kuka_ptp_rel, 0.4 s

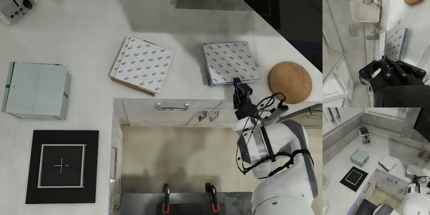R joints -25 -2 4 -142 139 138 114, 603 -145 116, 97 10 -24, -24 -2 -97, 5. Camera 299 193 990, 23 -7 -97, -2 -100 6

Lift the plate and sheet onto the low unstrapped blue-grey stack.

PTP_REL {A1 0.01, A2 0.41, A3 -0.08, A4 0.34, A5 0.50, A6 0.08, A7 -0.10}
GRIP(0.3)
